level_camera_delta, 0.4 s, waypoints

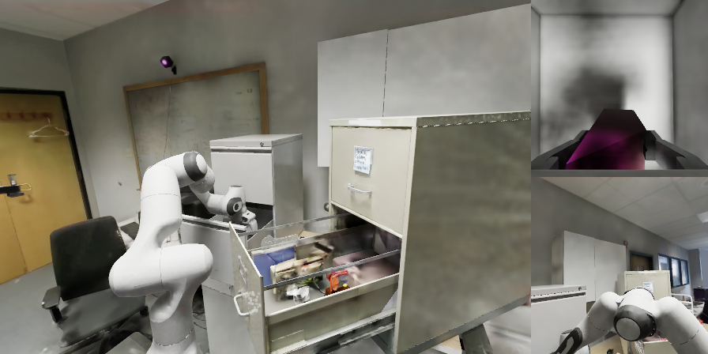R -160 607 1209, 1 100 0, 89 -1 -46, 46. Camera 783, -1 23 97, 100 5 0

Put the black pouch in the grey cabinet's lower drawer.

R502538503500500501493
